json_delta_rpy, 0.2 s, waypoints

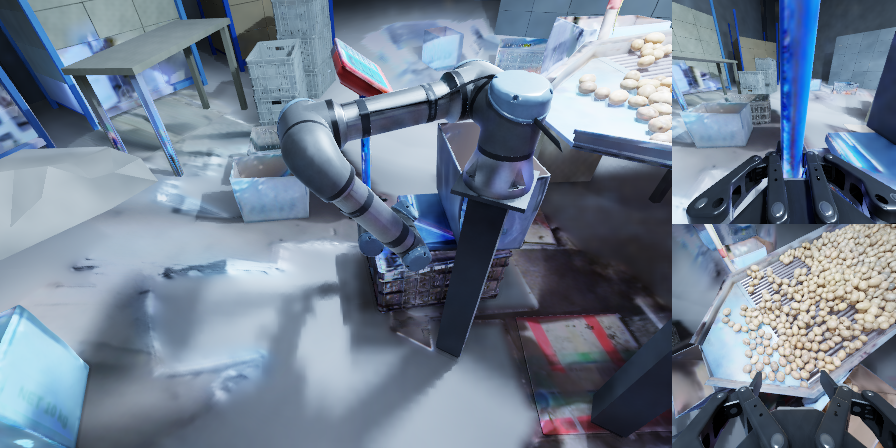R 379 -299 419, 47 1 -88, 4 -100 1, 88. L 121 674 -306, 81 51 -28, 53 -84 2, 29. Camera -751 167 503, 60 45 -66, 54 -84 -8

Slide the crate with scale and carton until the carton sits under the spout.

{"left": {"position": {"x": 17.9, "y": -19.7, "z": -0.1}, "rotation": {"roll": -0.5, "pitch": -0.5, "yaw": -1.5}, "grip": 0.00}}
